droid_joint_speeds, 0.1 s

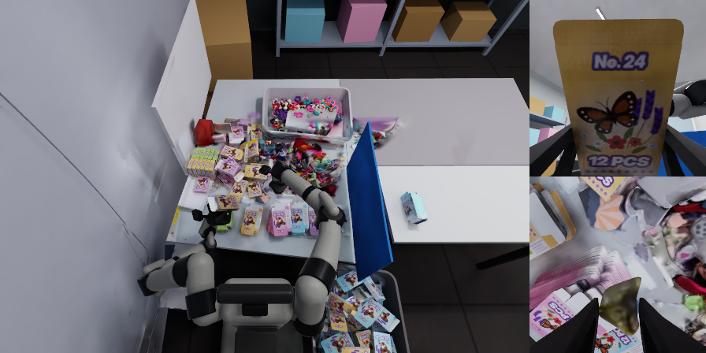R joints -67 18 -64 -69 33 70 -40, 518 -80 140, 2 10 -99, 81 -59 -4, 32. L joints -9 55 -51 -107 98 -67 -82, 376 134 289, 20 -57 80, -94 -35 -1, 64. Camera -86 -30 1300, 50 1 -86, 1 -100 -1

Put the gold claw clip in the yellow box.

[-0.41, 0.41, -0.10, -0.80, 0.21, -0.22, -0.36, 0.73, 0.00, 0.00, 0.00, 0.00, 0.00, 0.00, 0.00, 0.41]
